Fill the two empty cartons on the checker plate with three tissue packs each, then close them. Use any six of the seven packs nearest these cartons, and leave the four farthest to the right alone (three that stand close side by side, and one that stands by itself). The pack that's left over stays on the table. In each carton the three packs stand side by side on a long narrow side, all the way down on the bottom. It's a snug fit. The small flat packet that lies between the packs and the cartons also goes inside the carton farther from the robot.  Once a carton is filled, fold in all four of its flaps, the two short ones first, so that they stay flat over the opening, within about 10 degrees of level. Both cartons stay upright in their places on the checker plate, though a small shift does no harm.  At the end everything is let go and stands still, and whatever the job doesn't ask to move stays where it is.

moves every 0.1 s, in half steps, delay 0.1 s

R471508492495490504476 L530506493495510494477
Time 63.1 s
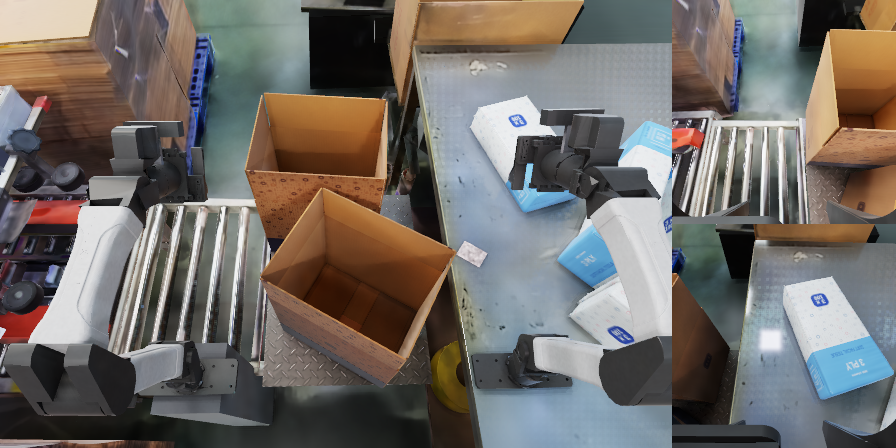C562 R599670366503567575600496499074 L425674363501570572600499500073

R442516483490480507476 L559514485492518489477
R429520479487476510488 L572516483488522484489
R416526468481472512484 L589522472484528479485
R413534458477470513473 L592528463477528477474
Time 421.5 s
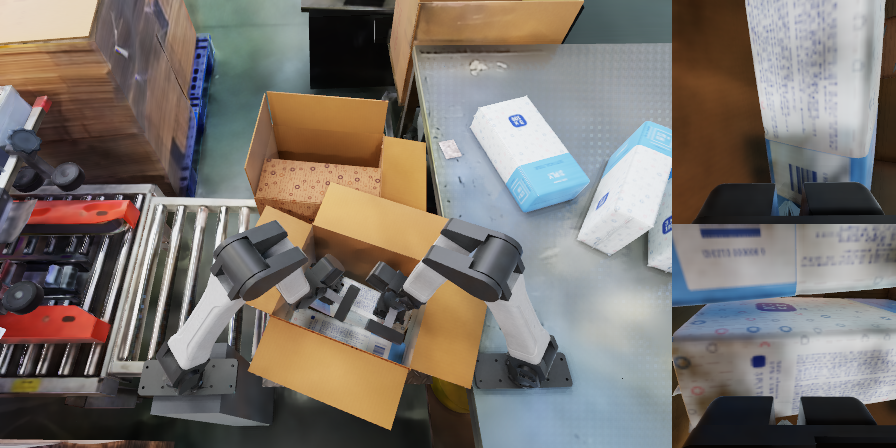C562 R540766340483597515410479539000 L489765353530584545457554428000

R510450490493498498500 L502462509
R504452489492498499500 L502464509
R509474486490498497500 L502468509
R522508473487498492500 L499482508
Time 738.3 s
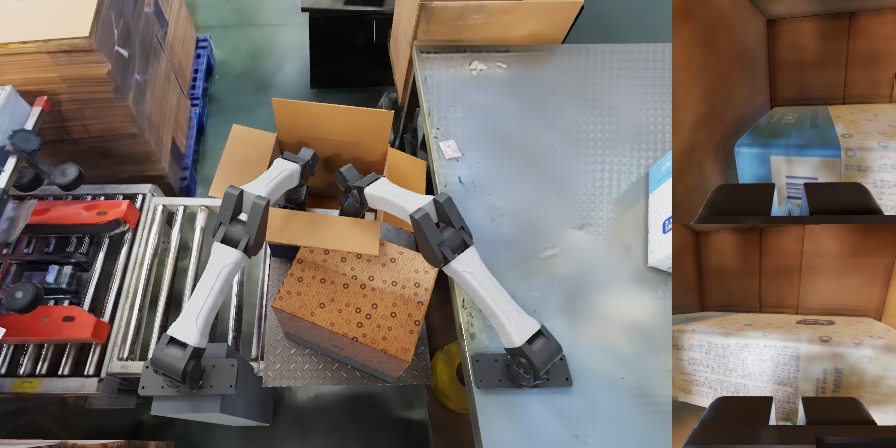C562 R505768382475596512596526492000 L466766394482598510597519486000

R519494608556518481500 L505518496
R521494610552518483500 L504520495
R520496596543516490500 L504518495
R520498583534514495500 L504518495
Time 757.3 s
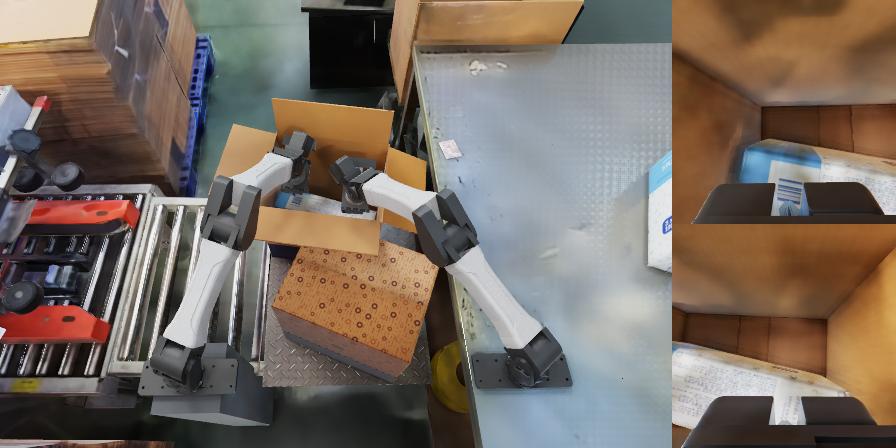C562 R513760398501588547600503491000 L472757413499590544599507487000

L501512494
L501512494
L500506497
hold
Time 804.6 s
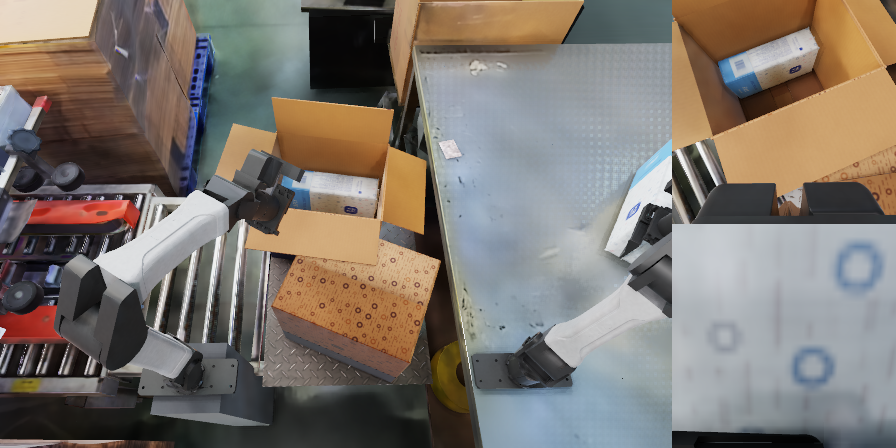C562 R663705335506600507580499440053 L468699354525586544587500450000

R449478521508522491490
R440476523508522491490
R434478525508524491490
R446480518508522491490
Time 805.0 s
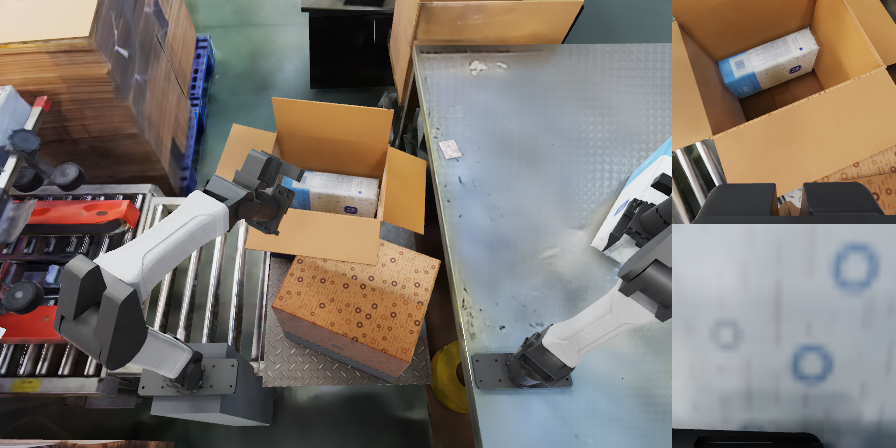C562 R654704338507600507575499434053 L468699354525586544587500450000

R440480520507522492490
R437482523507524492490
R450484517506520491490
R442484516507522492490
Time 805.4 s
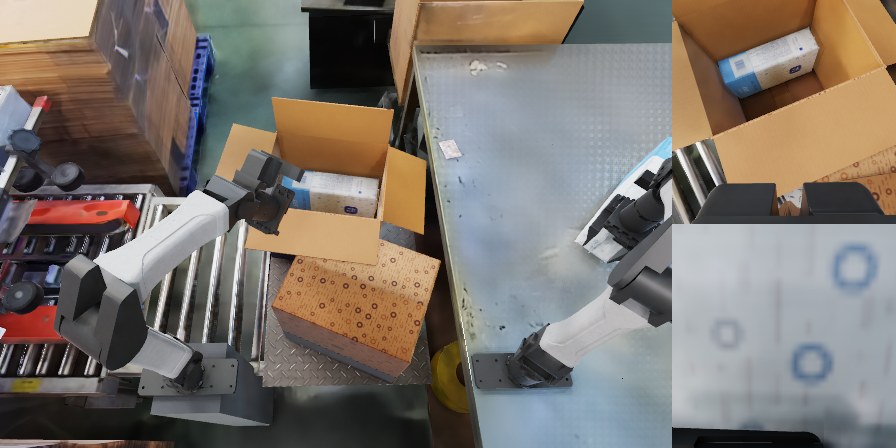C562 R642704341507600506569499428053 L468699354525586544587500450000

R436484516506524491490
R450484513506520491490
R442484513506520491490
R438484514506522491490
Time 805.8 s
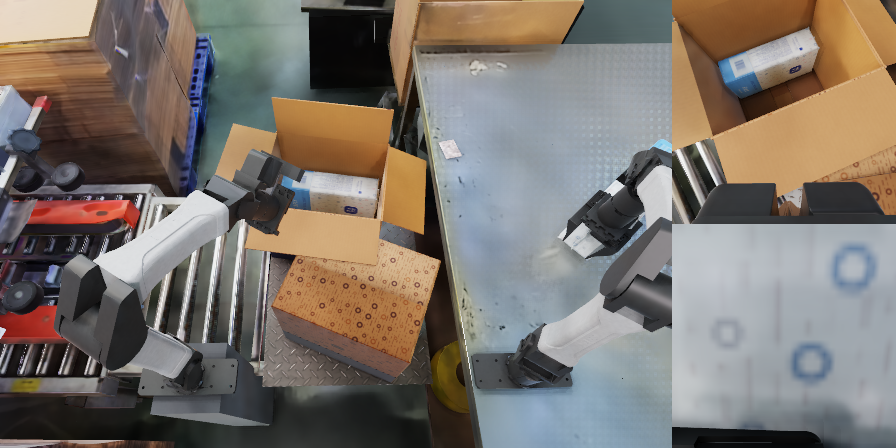C562 R633703344508600506564499423053 L468699354525586544587500450000

R452486509504520492490
R444486509504520492490
R437486510504522492490
R451488505504518492490
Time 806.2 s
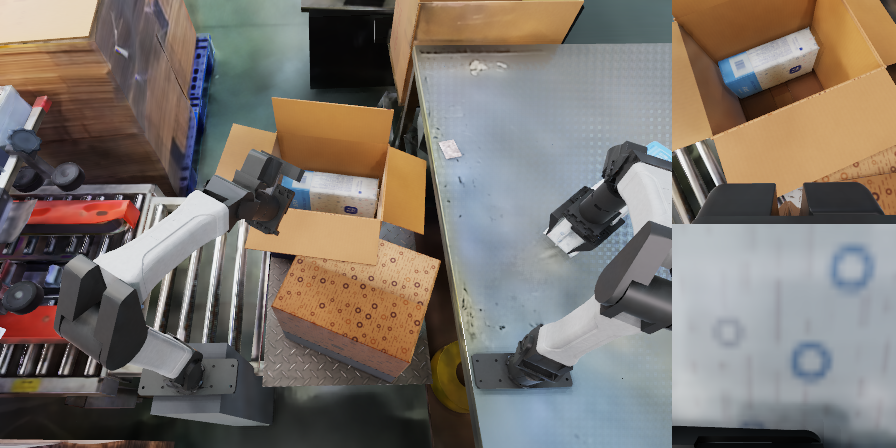C562 R624703347509599505558499419053 L468699354525586544587500450000

R442486503504520492490
R438486504502520493490
R452488499502518493490
R444488499501518494490
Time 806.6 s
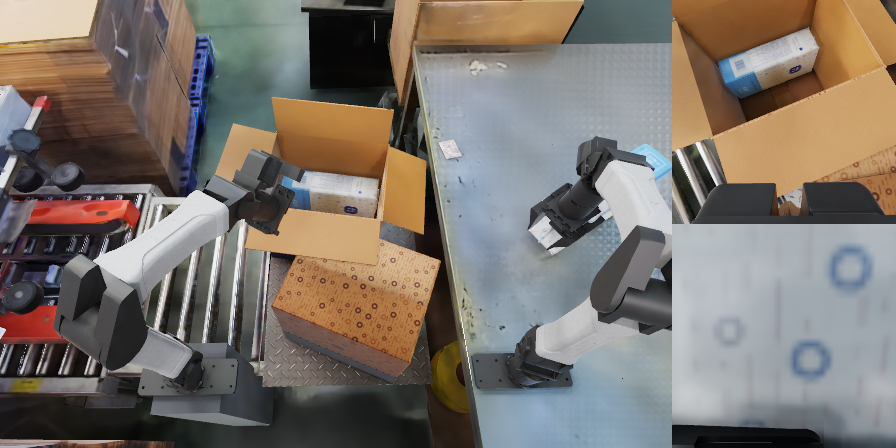C562 R612703350510599506553499415053 L468699354525586544587500450000

R439488499501520494490
R452488496501518494490
R442488496501518494490
R438488497501518494490
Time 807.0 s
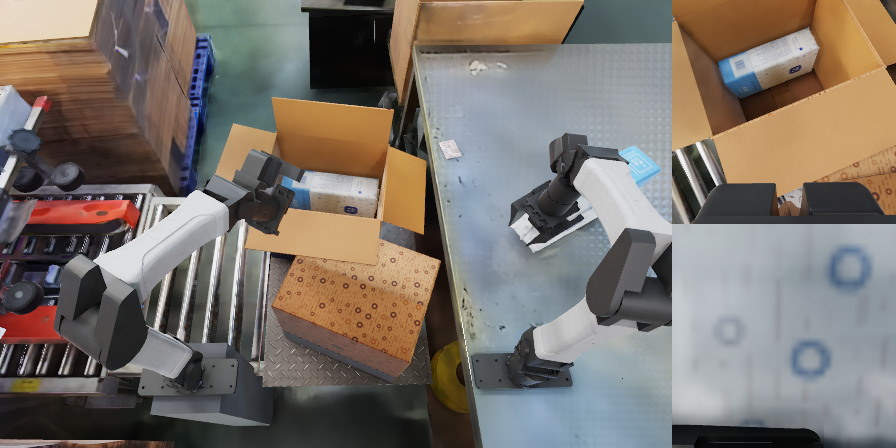C562 R603703352510599505548500412053 L468699354525586544587500450000

R454488495500516493490
R446488498501516494490
R443488501501518494490
R457488500500516493490
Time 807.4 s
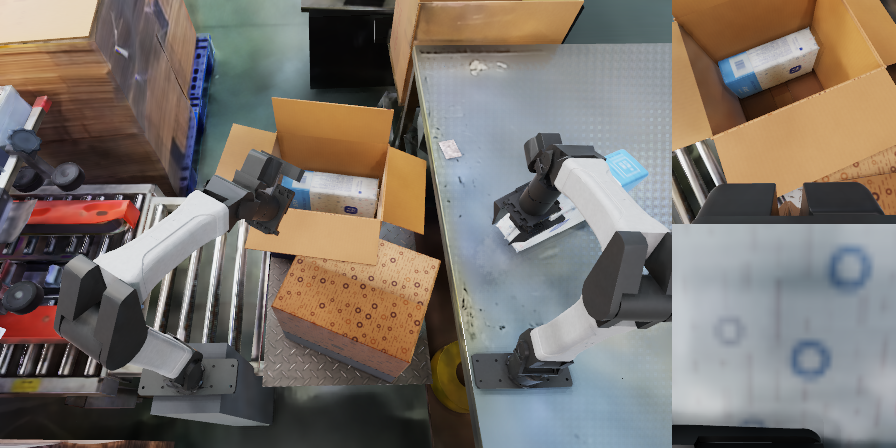C562 R593703353511599505544499410053 L468699354525586544587500450000

R448486504501516494490
R443488511501518494490
R428490514500520493490
R419494516500518493490
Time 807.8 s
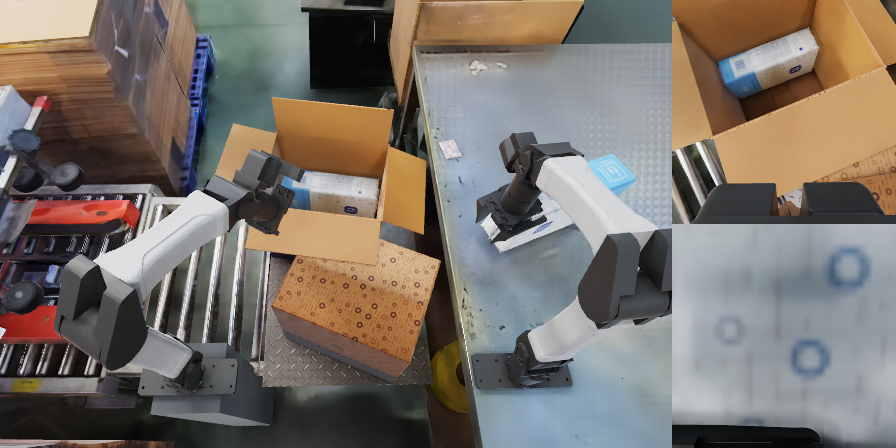C562 R583702353511599504540500408053 L468699354525586544587500450000

R419494516500518493490
R424494515500520493490
R424494515500520493490
R425494514500520493490
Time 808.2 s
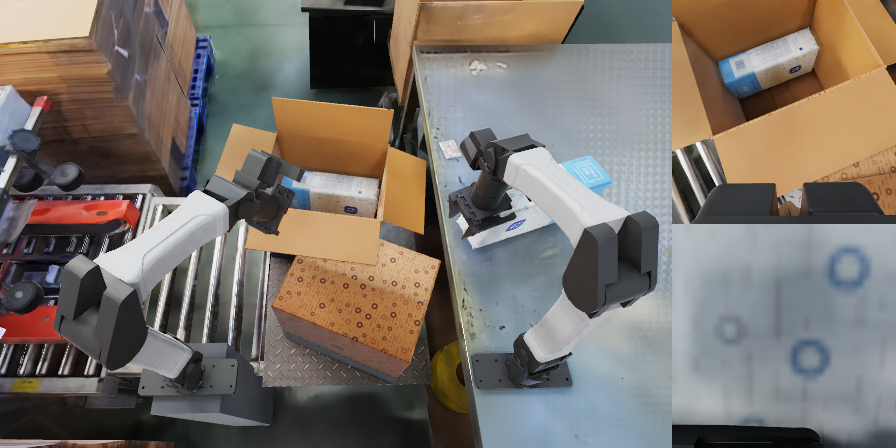C562 R568702356511599504535500406053 L468699354525586544587500450000

R424494512498520494490
R424494512498520494490
R424496515498522494490
R424496515498524494490
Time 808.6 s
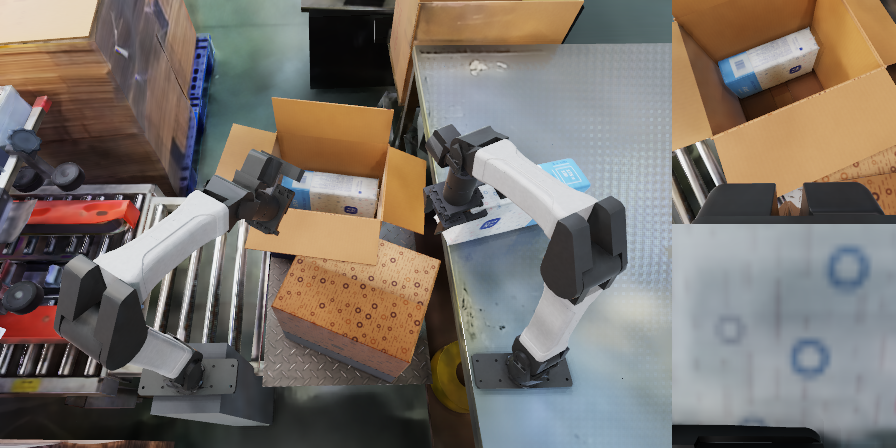C562 R553702360511599503529500404053 L468699354525586544587500450000

R452496506498520494490
R462496503497518492490
R468494504497518492490
R470496507498518494490
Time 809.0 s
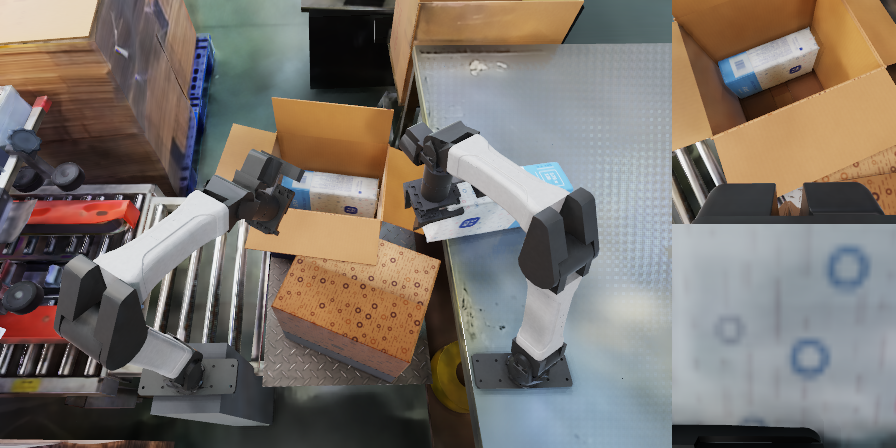C562 R543702363511599502522500402053 L468699354525586544587500450000

R476498501497514492490
R482504493496510495490
R487508492496508498490
R489514488496506501490
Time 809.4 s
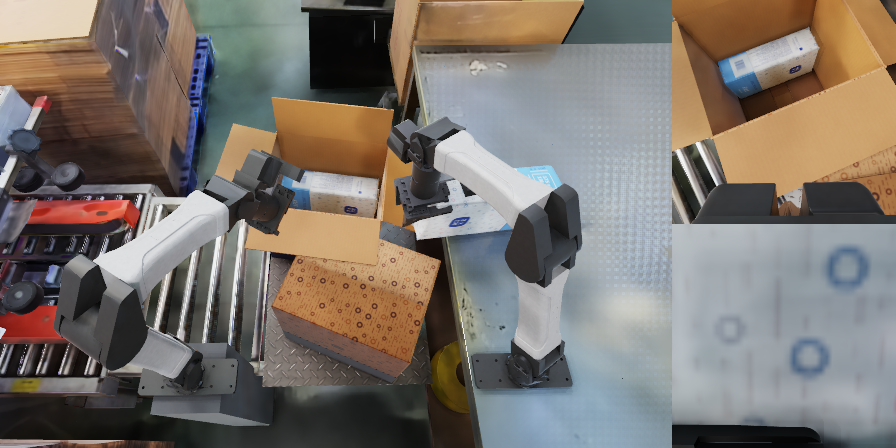C562 R538702365512599502517500402053 L468699354525586544587500450000

R486518488495506504490
R483522488494506505490
R480526487495504506490
R482524489495504506490
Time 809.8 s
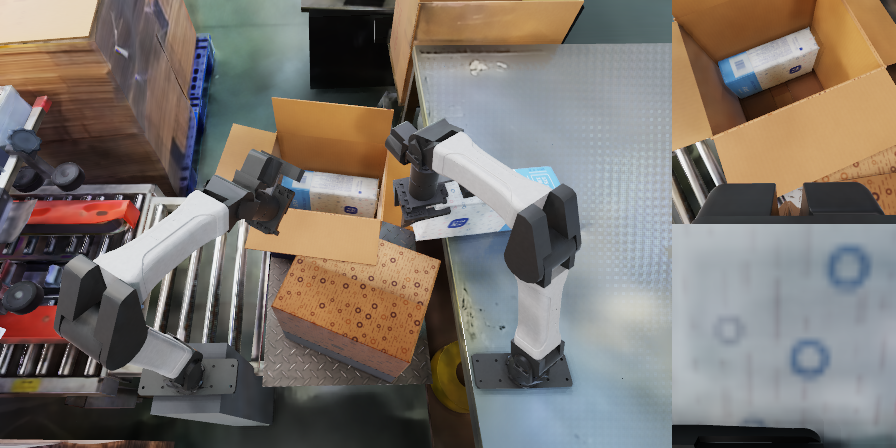C562 R537703364511599502517500401053 L468699354525586544587500450000

R482524489495504506490
R481524492495504506490
R481522492495506506490
R484520492495504506490
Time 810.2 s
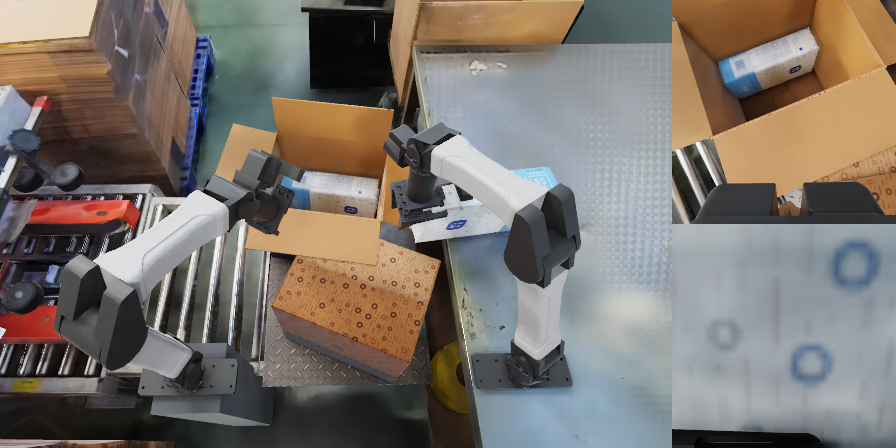C562 R536705364509600501517500401053 L468699354525586544587500450000

R486518491495504504490
R488516491495504504490
R491516492495504504490
R491516492496504501490
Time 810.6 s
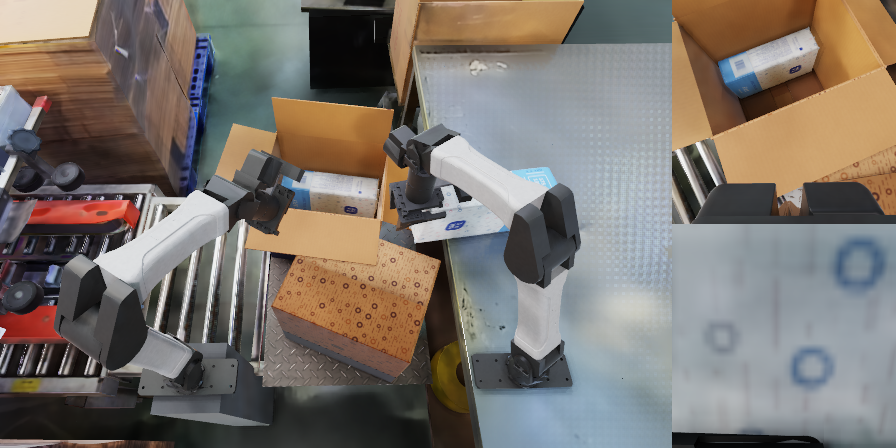C562 R535705364507600501517500401053 L468699354525586544587500450000

R491514492496504501490
R494512492
R497510492
R498506494
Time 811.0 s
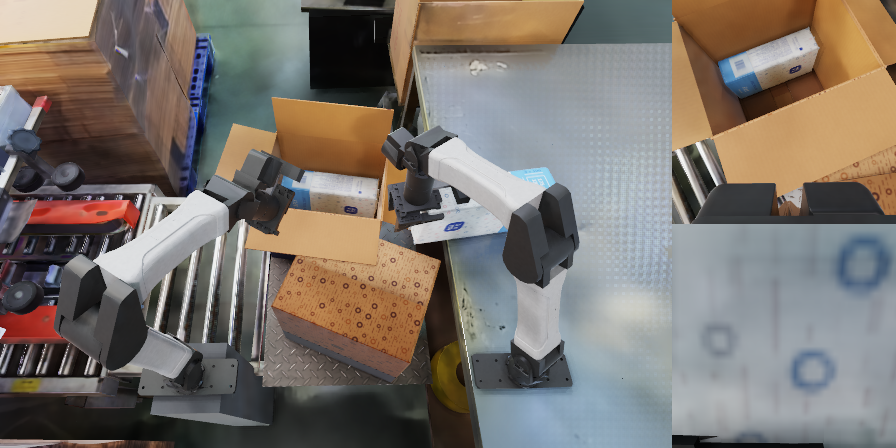C562 R534707363507600501517499401053 L468699354525586544587500450000

R499502496
hold
hold
R503498498
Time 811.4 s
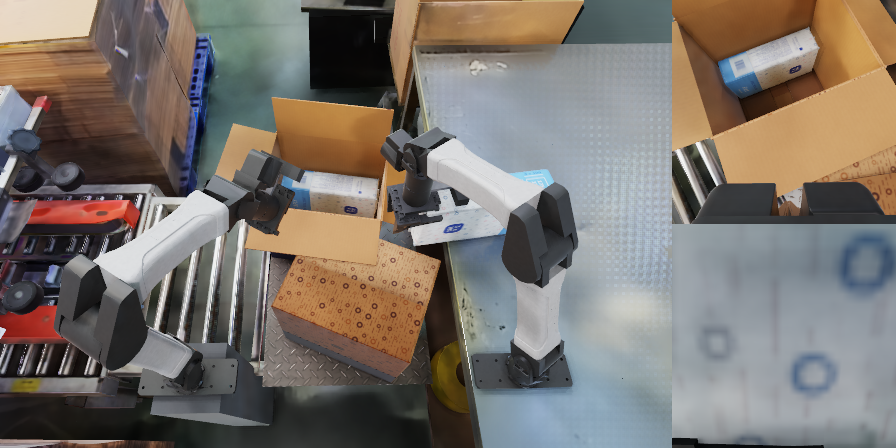C562 R534707363506600499515498401053 L468699354525586544587500450000

R504498499
R504498499
R504498499
R504500499
R504498499
hold
R503498500500498500522
R503498500500498500522
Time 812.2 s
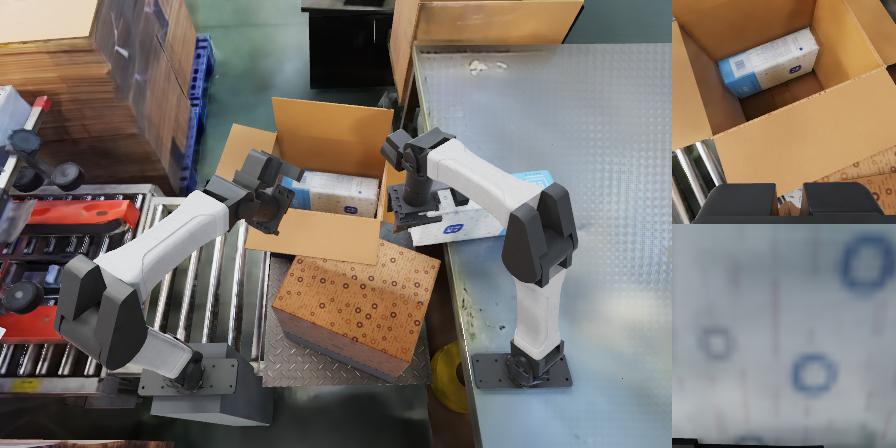C562 R534707363506600499514498401055 L468699354525586544587500450000

R503500500500498500517
hold
hold
hold
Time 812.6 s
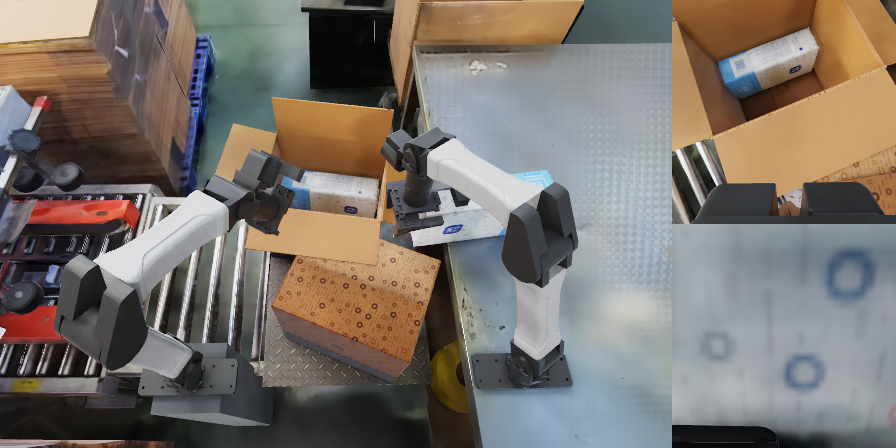C562 R534707363506600499514498401075 L468699354525586544587500450000

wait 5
R476482495500496500500
R453464491500492500500
R437452490500492500500
R451444495497482510493
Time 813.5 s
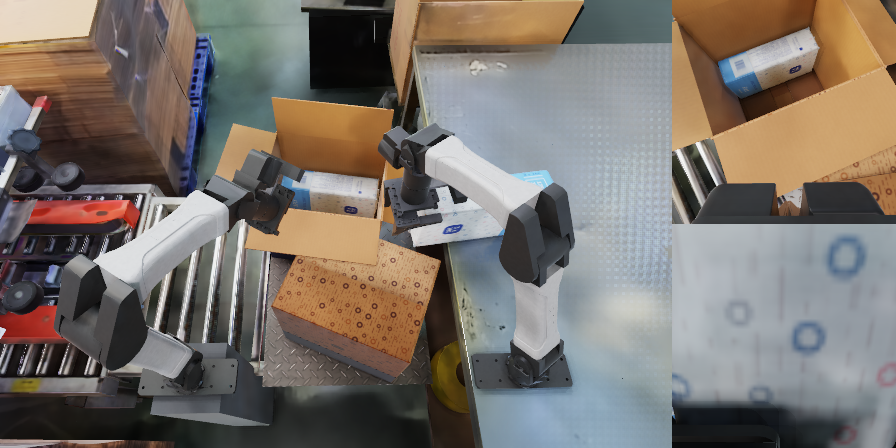C562 R530704363506600500517499402075 L468699354525586544587500450000

R478444497494478515493
R508444504491470522493
R526444511494464525500
R534448515498458527493
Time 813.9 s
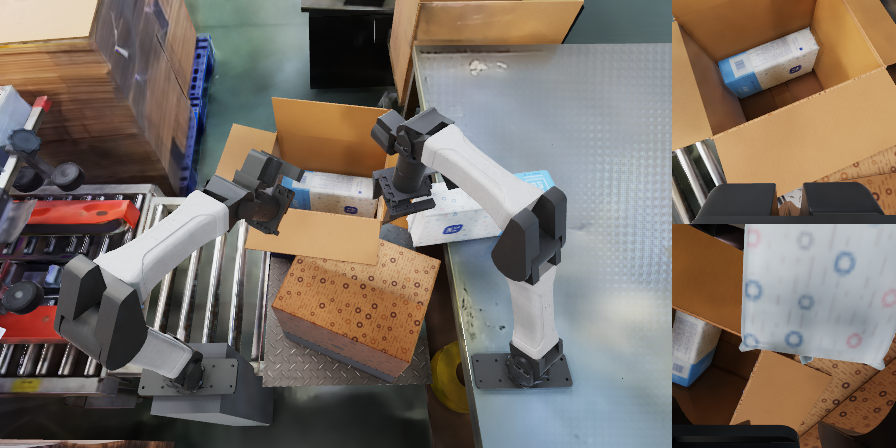C562 R526694363497600500529501404061 L468699354525586544587500450000

R535444513502454529500
R536440511506450531491
R536438511511450532500
R543440510514448532491
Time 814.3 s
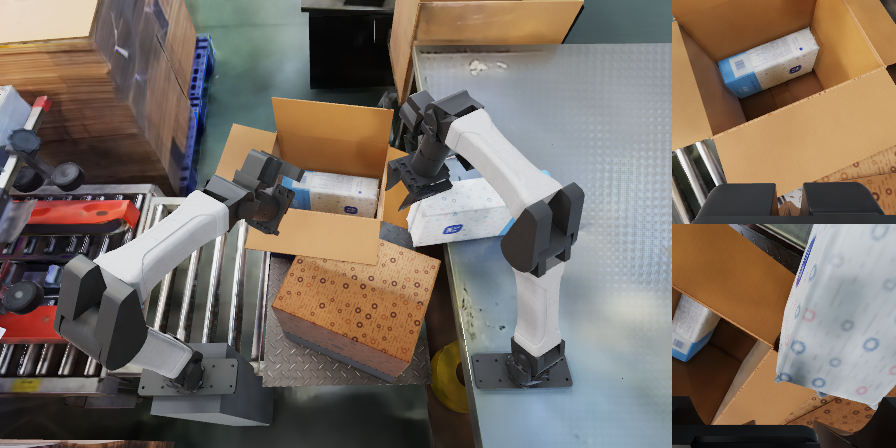C562 R533688367486599497546504411051 L468699354525586544587500450000

R547442509519448531500
R553440510523448533490
R558440511527448532500
R554442509529450531491 L530492510500508490500
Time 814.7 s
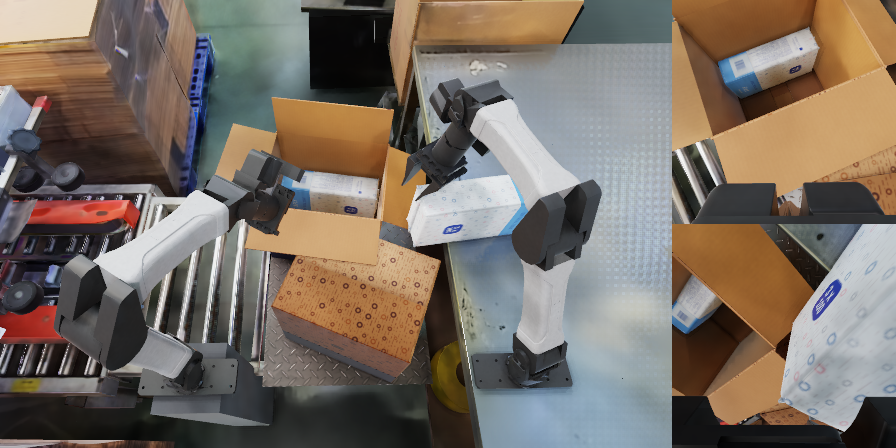C562 R543685369474596496563514424039 L468699354525586544587500450000

R553446507531454527500 L559486518501516482500
R540450503527460522500 L571484524502520476500
R540452503529462521496 L591476534504526472500
R545454503531462521495 L605470536507530467500
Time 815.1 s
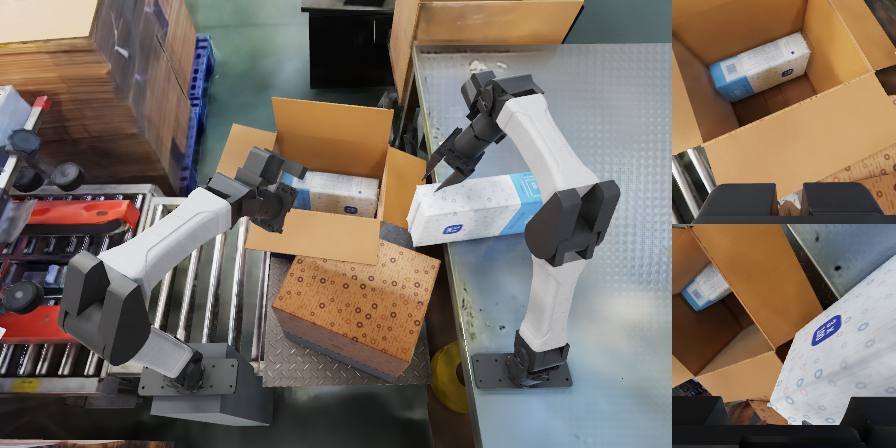C562 R552682371464593498574527439031 L472699355530586542585495448000

R542458506530468520500 L600470532507530470500
R549458505532470519496 L606468527507534467500
R552460503533468520493 L608466526507536467500
R542464503530470517500 L598468524507532470500
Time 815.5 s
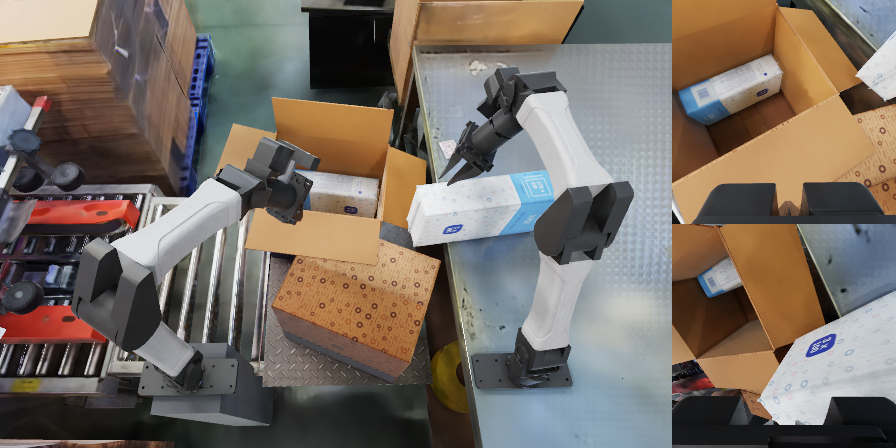C562 R560680373456590501579539453021 L483696359545580539578485439000

R548468501533470517496 L603466520509534468500
R553470500535468516494 L606464517509538466500
R542472499531472514500 L592468516510532470500
R550474500535472513496 L598464514511536469500
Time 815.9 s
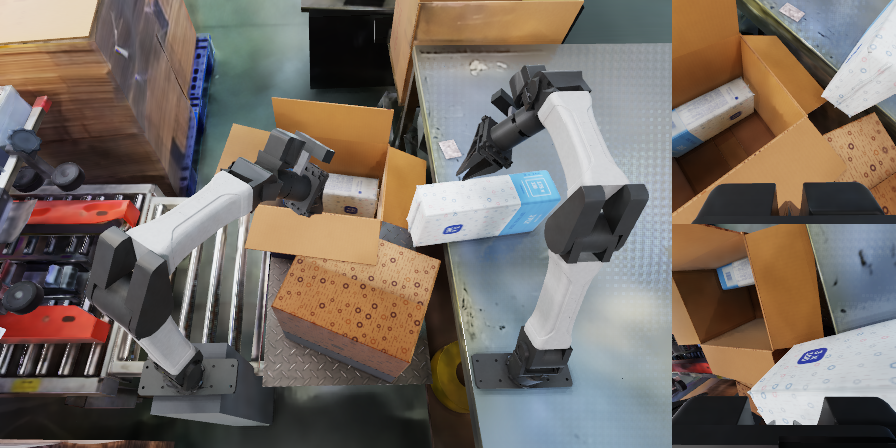C562 R571678374448585507581551471018 L496693362562572532565476428000

R554476499538470514495 L603462510510538467500
R542476499532474513500 L590464510511534472500
R548478501537474512500 L593464507511536469500
R554478502542472513500 L597464502510540467500
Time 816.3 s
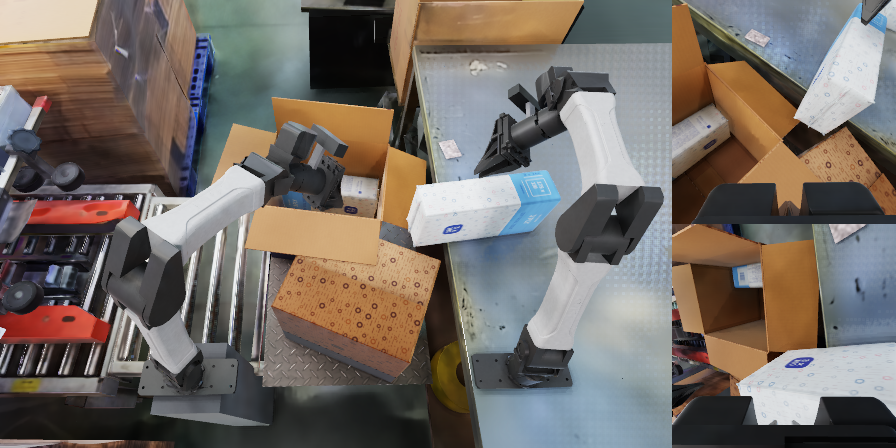C562 R578678375443582511580558485013 L505690363572564526554471421000

R563480500547470512494 L608460501512546463500
R571480501551470511494 L613460497514548462500
R572480503554470509500 L610462489514550462500
R567482502559470508505 L606462487515550461500
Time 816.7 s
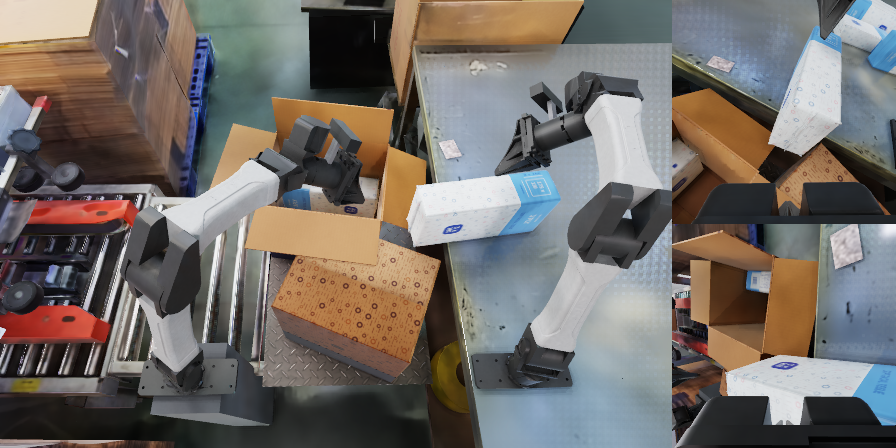C562 R590678375437576518578563505003 L518686364584552514535466413000

R566482500559470505500 L601466481515552461500
R567484502561472504500 L597472479515552461500
R568484506564474502500 L596490475517550462500
R568486504563476500500 L596506475518550464500
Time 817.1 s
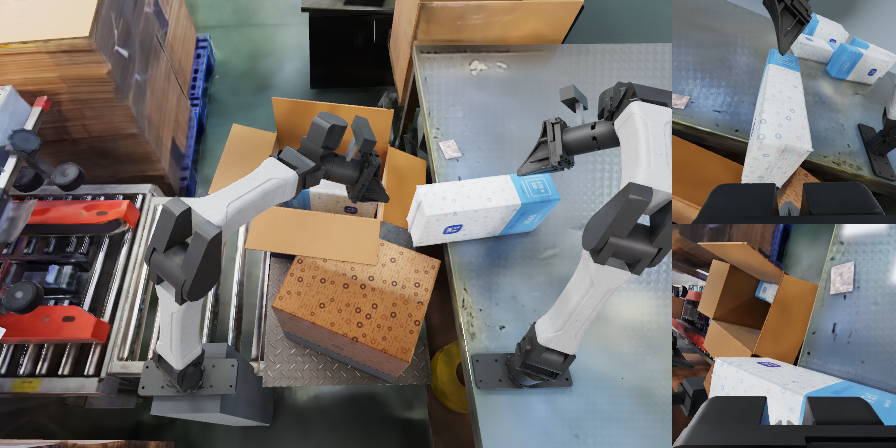C562 R602679375432568528573562529004 L530684362593537498511466407000

R562486503560478497496 L578536481512536473500
R560486502561480494500 L564556492511524482500
R544484502551482494500 L545552496509514488500
R548486501554484495500 L529534498508510491500
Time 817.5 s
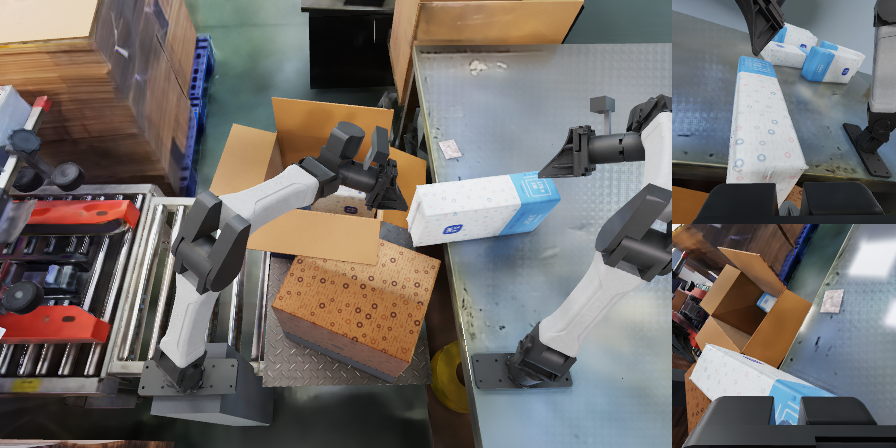C562 R615681375429559538570551550000 L541691361595528485494470405000

R556488501557486492500 L521518494505508494500
R565496493560488492500 L517512492505508494500
R572500488561490491500 L514514489502508496500
R566508490562490488500 L513516488500508497500
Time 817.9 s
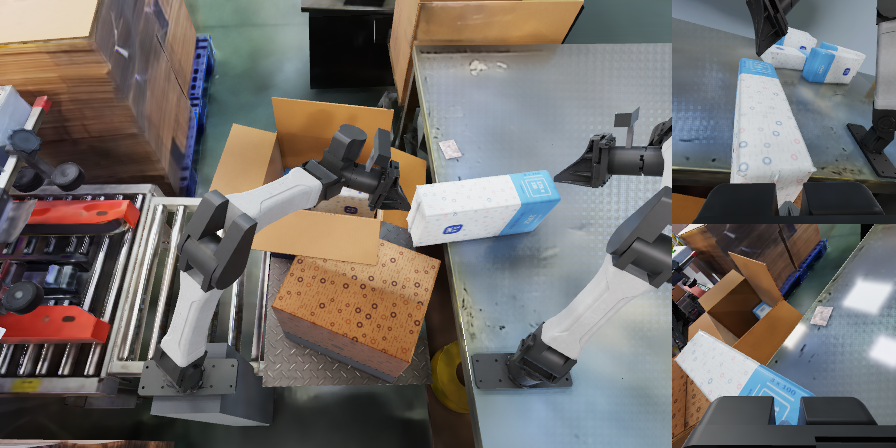C562 R624683373428552546568539562000 L542691362595526486493472404000

R554514492559490488500 L513518488500508497500
R536514495550490490500 L512518489499506498500
R514516502536490491500 L507516492
R499516508524492495500 L502508496
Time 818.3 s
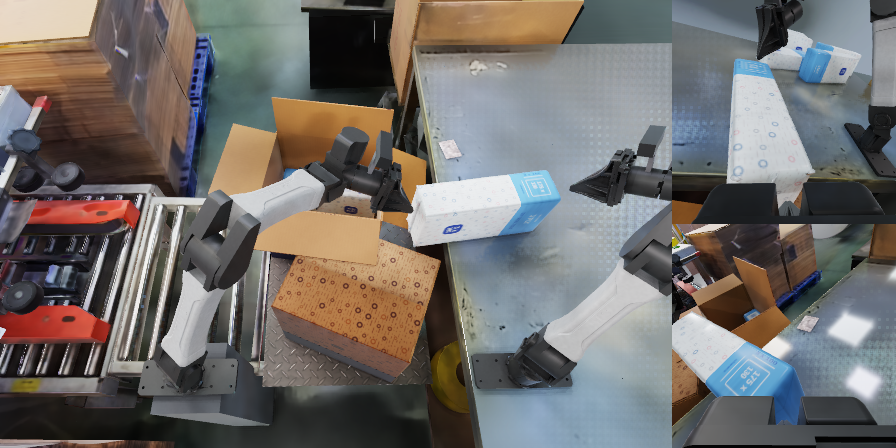C562 R632688370428543555567522571000 L543693361595525483491472404000

R489522508513494498500
R490520510509496498500
R491518512509496498500
R491516514508496497500
